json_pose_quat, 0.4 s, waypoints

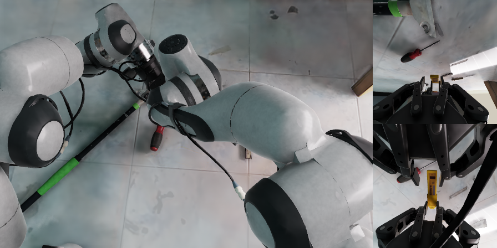R 477 -39 113, -10 -15 -98, 79 -61 1, 27. L 517 25 120, -46 -56 -69, 78 -63 0, 50. Camera 75 -49 1090, 36 3 -93, 8 -100 0
{"right": {"position": [0.477, -0.039, 0.113], "rotation": [0.046, 0.893, 0.440, -0.080], "gripper": 0.027}, "left": {"position": [0.517, 0.025, 0.120], "rotation": [0.167, 0.831, 0.395, -0.355], "gripper": 0.050}}

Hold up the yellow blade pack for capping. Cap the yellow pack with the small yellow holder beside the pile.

{"right": {"position": [0.473, -0.037, 0.115], "rotation": [0.040, 0.892, 0.443, -0.079], "gripper": 0.000}, "left": {"position": [0.523, 0.028, 0.118], "rotation": [0.167, 0.831, 0.400, -0.348]}}
